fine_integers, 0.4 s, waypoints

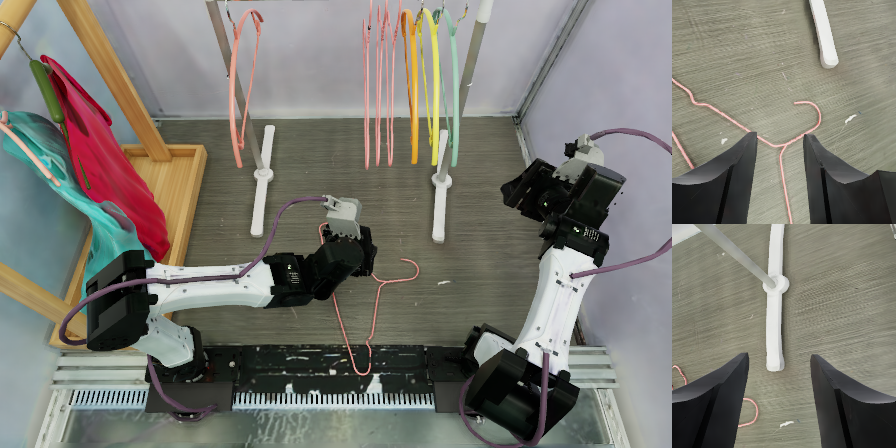R 291 -377 258, 88 2 -47, -16 -93 -34, 49. L 210 -70 177, 78 -46 -42, -36 -88 31, 36. Camera -169 -21 941, 49 1 -87, 0 -100 -1
29126,-37701,25766,-24726,4684,-14863,4884,21036,-7011,17704,23118,-2249,13347,3602

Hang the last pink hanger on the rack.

29134,-37712,25785,-24738,4659,-14879,4976,14126,-10271,6795,26195,-2622,15512,3552
